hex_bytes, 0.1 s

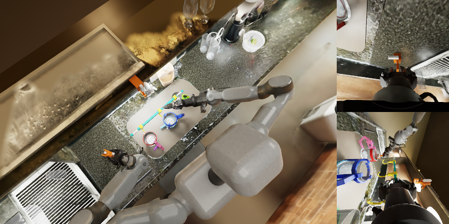R -27 1063 349, -98 -1 -21, 1 -100 1, 12. L -362 1187 92, -71 67 23, -30 1 -95, 34. Camera 1272, 0 96 29, 100 0 0

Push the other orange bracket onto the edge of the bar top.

800800800800800800FFF81480A81E7F38038029EE
